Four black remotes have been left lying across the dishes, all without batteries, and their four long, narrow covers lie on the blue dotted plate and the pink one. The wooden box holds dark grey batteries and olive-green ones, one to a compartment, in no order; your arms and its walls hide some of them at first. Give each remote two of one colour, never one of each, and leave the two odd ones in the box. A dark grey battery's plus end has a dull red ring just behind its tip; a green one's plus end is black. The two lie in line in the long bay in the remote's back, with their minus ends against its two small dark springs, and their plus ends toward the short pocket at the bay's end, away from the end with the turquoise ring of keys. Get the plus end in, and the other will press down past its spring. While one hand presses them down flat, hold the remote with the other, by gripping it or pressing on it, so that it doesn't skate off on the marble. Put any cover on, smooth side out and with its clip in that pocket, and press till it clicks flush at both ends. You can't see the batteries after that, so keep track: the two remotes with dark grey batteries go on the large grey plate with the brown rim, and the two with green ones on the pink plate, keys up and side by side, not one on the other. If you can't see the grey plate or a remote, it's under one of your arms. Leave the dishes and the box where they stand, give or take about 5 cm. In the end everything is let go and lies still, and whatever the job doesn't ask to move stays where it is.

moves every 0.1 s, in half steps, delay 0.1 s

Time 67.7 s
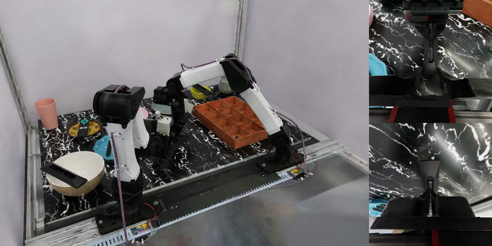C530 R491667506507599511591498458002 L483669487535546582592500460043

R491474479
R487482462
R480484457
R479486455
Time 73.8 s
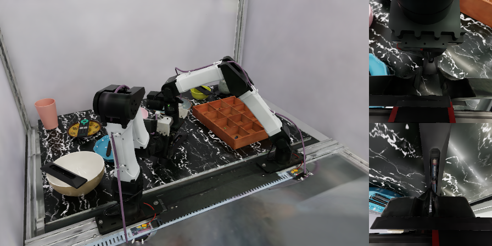C530 R484668496503599512591502459001 L483669487535546582592500460043

R501468502
R504480502
R506486501500500497500
R507490499
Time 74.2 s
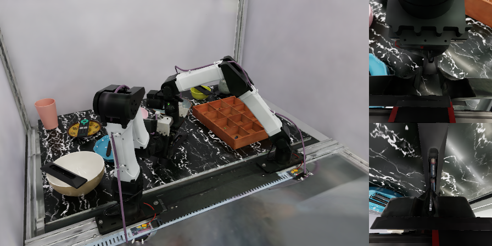C530 R484668495504599511591501459001 L483669487535546582592500460043

R510494497501500494500
R507494499
R507494499
R506494501
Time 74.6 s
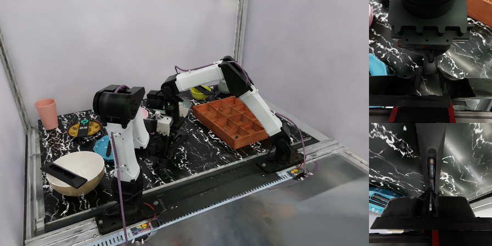C530 R485668495505599511591500459001 L483669487535546582592500460043

R503492500
R503492500
R503492500
R498494501
R497494503
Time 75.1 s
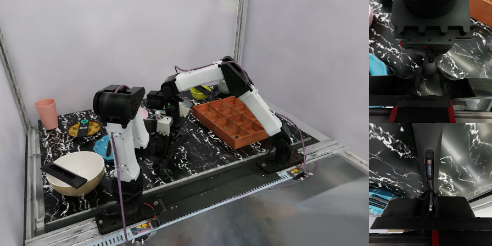C530 R486668495507599510591498459001 L483669487535546582592500460043

R497496503
R497498503
hold
hold
R498502501
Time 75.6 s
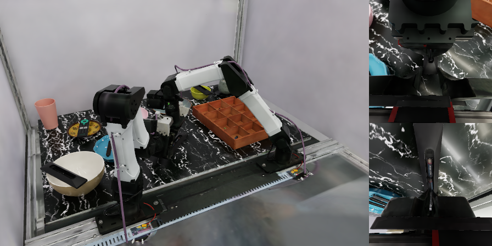C530 R486667495507599511591498459001 L483669487535546582592500460043

R500506503
R503512503500502500500
R504518505500502497500
R504520505
R504522505499502496500
R510530502498502494500
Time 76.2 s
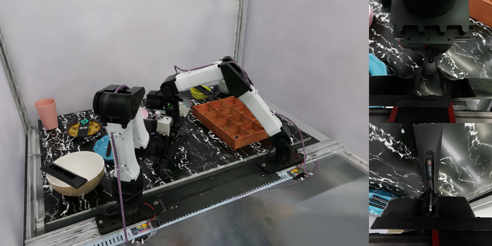C530 R486668495508599511591498458001 L483669487535546582592500460043

R514540501497502490500
R521554501496502485500
R527564499496502483500
R527560499496500483500
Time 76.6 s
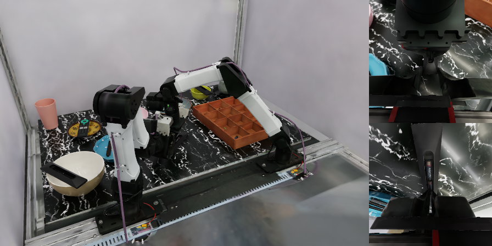C530 R486670495509599511591496458001 L483669487535546582592500460043

R526556500496500485500
R526556500496500485500
R517536502498500491500
R508514504499500498500
R508516504
R508516504
R508516504
R508516504
R508516504
R508516504
R508516504
R508516504
R508516504
R508516504
R508516504
R508516504
R508516504
R504508502
R500500500500500500500
R498488501
R496474501
R496446501 L502500499500500500520
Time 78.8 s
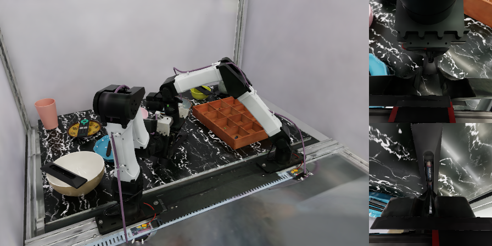C530 R486668495509599511591497458001 L483669487536546582592500460043

R498426501 L502502499500500500520
R516418497502500506540 L502502499498500501517
R533416494506498513540 L499494506
R539440491504498512540 L499496506
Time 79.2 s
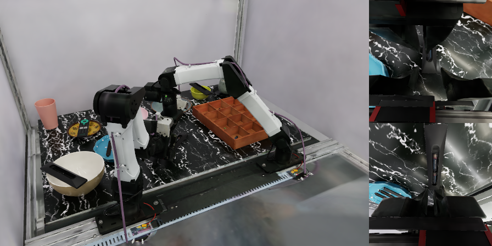C530 R485659496506599512591499458040 L483670486536546581591500459061

R533420496510496528527 L499494506
R518412506515494544522 L498492507
R532424520517492553511 L498492507
R532428536519492559500 L498492507
